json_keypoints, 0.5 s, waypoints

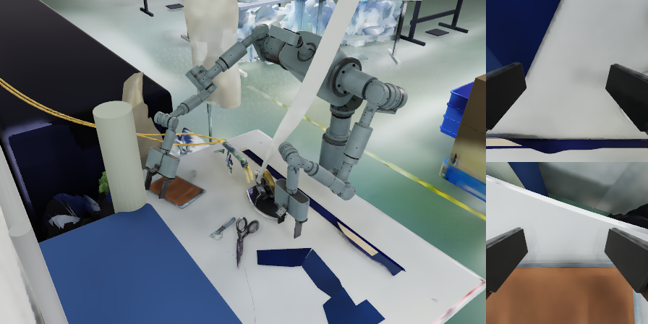R 778 -106 47, 46 15 -87, 31 -95 0, 88. L 455 407 70, -1 0 -100, 1 -100 0, 88. Camera 1268 1301 1185, -46 -68 -56, -83 56 0
{"right": {"points": [722.5, -124.4, 151.8, 761.1, -55.1, 46.9, 794.6, -157.6, 46.8]}, "left": {"points": [456.5, 407.3, 190.2, 456.0, 353.0, 70.4, 454.9, 460.7, 70.0]}}

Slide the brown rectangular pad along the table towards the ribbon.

{"right": {"points": [723.0, -121.9, 124.6, 761.4, -52.3, 19.7, 794.9, -154.8, 19.5]}}
